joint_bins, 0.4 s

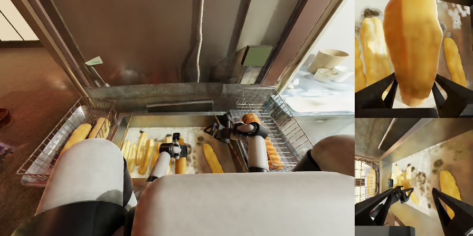R joints 18 1 13 -121 32 82 -12, 481 -124 257, 48 58 -66, -2 -74 -67, 90. L joints 16 6 -15 -96 16 51 6, 449 50 106, 41 -27 -87, -12 -96 24, 66. Torso joints 720. Base. Camera 63 63 841, 68 0 -73, -1 -100 -2

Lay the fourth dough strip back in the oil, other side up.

128 129 128 128 131 128 130 255 128 101 128 175 80 103 129 184 128 128 128 128
